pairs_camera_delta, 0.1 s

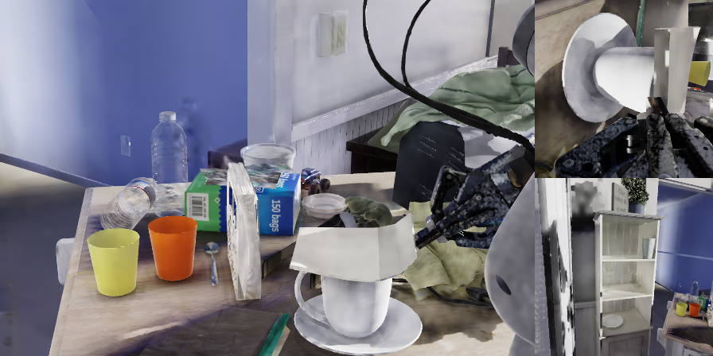R 200 78 946, -78 55 29, -61 -77 -18, 2. Camera 516, 0 -95 -32

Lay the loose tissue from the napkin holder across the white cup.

position x=-1 y=-1 z=-1 rotation rx=+0.0 ry=-0.2 rz=+0.2 grip=-2
